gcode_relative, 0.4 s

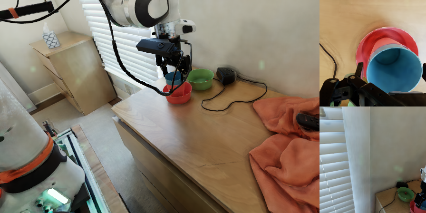R 495 78 96, 0 -1 -100, -18 98 -1, 88. Camera 138 -408 450, 38 69 -62, 79 -58 -17

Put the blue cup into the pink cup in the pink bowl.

G91 G1 X0.3 Y0.2 Z0.3 A0.1 B-0.1 C0.0 S88.4
